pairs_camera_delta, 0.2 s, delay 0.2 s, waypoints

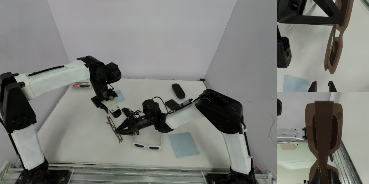R -93 183 623, -94 32 -10, 14 64 76, 15. L -142 87 641, 10 75 65, -77 47 -43, 16. Camera 674, 2 -75 -66

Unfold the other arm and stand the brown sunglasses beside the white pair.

R: position x=+1 y=+0 z=+1 rotation rx=+0.6 ry=+0.4 rz=+0.6 grip=-6 | L: position x=+2 y=+2 z=-1 rotation rx=-0.6 ry=+0.0 rz=-0.2 grip=-1
